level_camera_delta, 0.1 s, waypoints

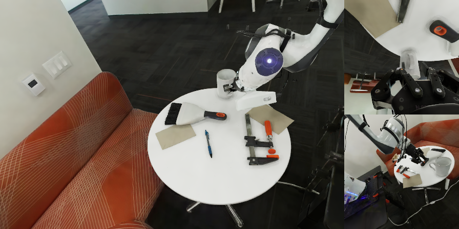R 169 579 647, -7 78 62, -99 1 -12, 49. Camera 703, -14 72 68, 98 19 0

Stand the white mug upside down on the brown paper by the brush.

R495502508503500501501
